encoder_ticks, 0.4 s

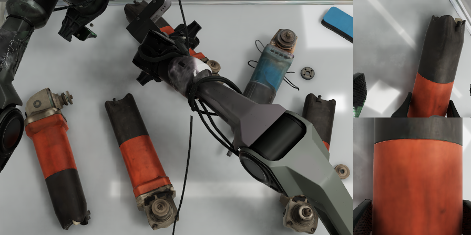R joints 44 146 -127 -33 60 14, 478 15 58, 50 -12 -86, 55 -72 42, 70. L joints -16 126 -118 -3 67 -66, 504 146 171, 28 -17 -94, 72 -61 33, 84. Camera 3 2 886, 37 1 -93, -1 -100 -1
2553,3708,605,1678,2732,2210,70,1868,3478,708,2008,2809,1295,84

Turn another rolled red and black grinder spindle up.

2594,3704,625,1659,2762,2243,85,1868,3478,708,2008,2809,1295,85
